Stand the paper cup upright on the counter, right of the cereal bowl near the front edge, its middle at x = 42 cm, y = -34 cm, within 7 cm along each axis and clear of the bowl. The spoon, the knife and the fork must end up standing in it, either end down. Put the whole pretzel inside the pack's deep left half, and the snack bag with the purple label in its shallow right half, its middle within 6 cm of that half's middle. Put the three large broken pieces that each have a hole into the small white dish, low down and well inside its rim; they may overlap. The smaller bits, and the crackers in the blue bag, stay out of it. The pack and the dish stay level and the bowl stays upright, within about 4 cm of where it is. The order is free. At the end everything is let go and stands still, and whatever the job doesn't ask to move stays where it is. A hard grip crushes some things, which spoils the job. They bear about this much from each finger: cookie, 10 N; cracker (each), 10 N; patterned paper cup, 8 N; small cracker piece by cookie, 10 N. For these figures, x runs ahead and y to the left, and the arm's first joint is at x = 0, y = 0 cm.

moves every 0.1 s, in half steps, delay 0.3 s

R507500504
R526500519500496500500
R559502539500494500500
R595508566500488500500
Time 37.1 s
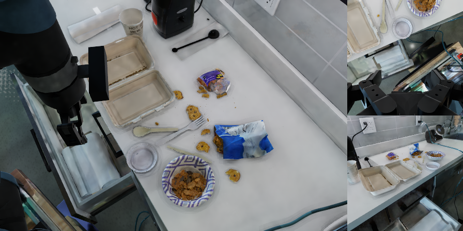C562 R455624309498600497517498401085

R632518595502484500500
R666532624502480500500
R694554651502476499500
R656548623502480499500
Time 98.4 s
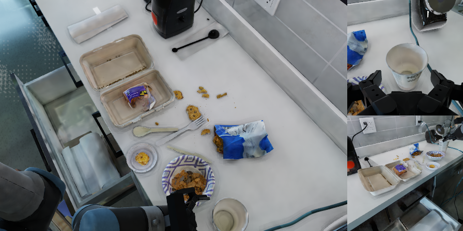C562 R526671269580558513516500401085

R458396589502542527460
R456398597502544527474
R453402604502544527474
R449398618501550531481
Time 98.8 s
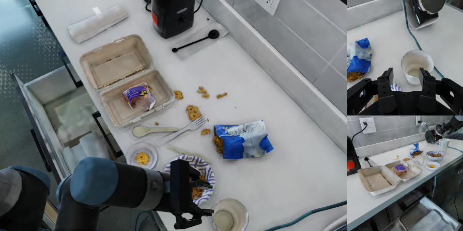C562 R522657279573569500497503400045

R459420595501540523494
R470444567500528516500
R483468539500516508500
R491484520499508504500
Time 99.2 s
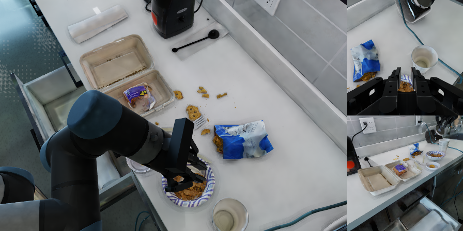C562 R517645291563577488478502403019

R497494512
R501500506
R501502504
hold
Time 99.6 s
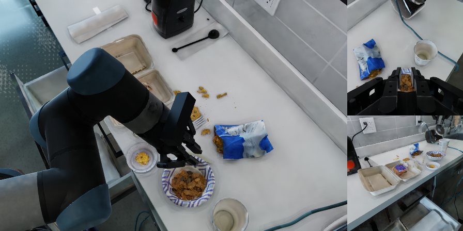C562 R514639297557580482469501405019

hold
R503524513
R508586545501502502500
R503668589503504505500
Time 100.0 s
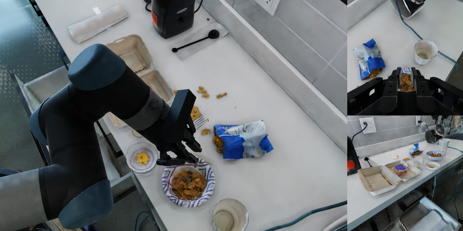C562 R514639298557580481468500405019

R484750626503506507500
R480720608501504504500
R453748612501506504500
R455682578
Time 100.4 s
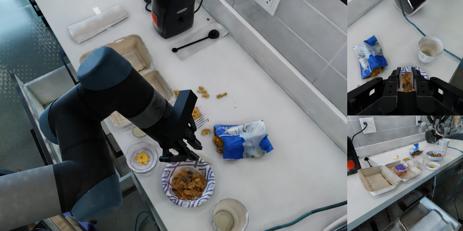C562 R515648303556581481468501405019

R439688574
R439658557
R451618540
R466576523
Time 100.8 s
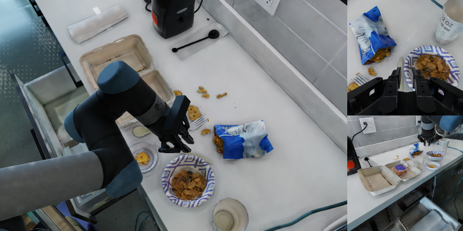C562 R512675317554582481465501406019

R479542509
R487522501
R492512498
R495508497
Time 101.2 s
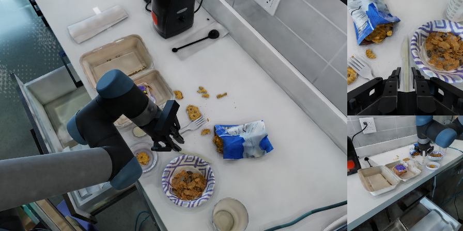C562 R506691323554582480465501406019

R497504497
hold
hold
hold
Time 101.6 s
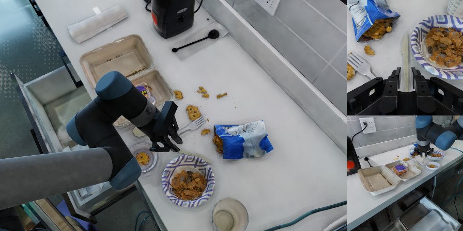C562 R505692323554582480465501406019

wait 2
R502500500
R502502500
R502504500
R502506499
R502508499
R502510499
R502510499
